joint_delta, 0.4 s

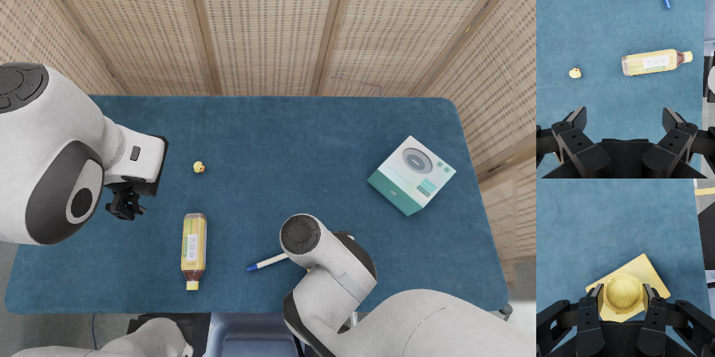R joints 23 -11 4 -171 -27 149 97, 259 -153 69, -1 -28 -96, -100 3 0, 43. L joints 0 -41 -1 -153 -1 114 46, 337 242 314, 3 0 -100, -100 2 -3, 85. Camera 175 -10 863, 35 2 -94, 9 -100 1

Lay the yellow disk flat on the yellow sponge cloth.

R491529507498475527529460
